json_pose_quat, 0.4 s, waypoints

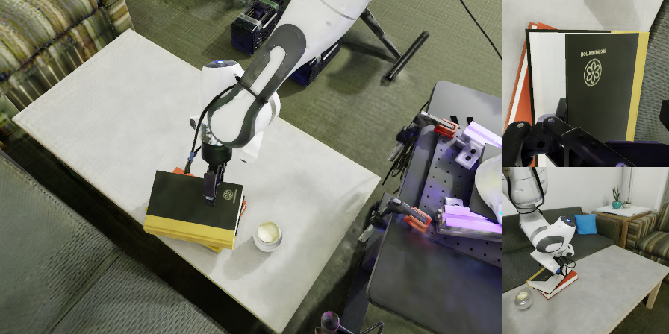R 576 200 144, -15 48 -87, -24 83 50, 89. Camera 323 501 1007, 21 -42 -88, -90 -44 0
{"arm": {"position": [0.576, 0.200, 0.144], "rotation": [0.040, 0.135, -0.957, -0.255], "gripper": 0.089}}

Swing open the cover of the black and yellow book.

{"arm": {"position": [0.577, 0.198, 0.142], "rotation": [0.038, 0.137, -0.956, -0.256]}}
